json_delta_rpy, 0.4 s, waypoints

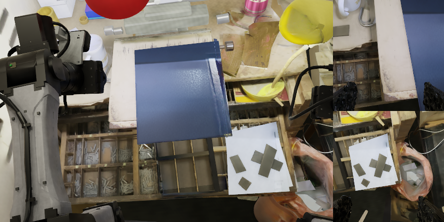R 267 -262 201, 42 0 -91, -7 -100 -4, 64. L 292 271 272, 57 -9 -81, -1 -99 10, 61. Camera -111 24 816, 51 11 -86, 7 -99 -8

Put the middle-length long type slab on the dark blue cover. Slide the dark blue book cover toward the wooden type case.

{"right": {"position": {"x": 13.8, "y": 6.8, "z": -45.3}, "rotation": {"roll": 0.1, "pitch": -5.6, "yaw": -3.2}, "grip": 0.67}, "left": {"position": {"x": 32.9, "y": -9.0, "z": -1.4}, "rotation": {"roll": -3.7, "pitch": -12.7, "yaw": -2.6}, "grip": 0.64}}
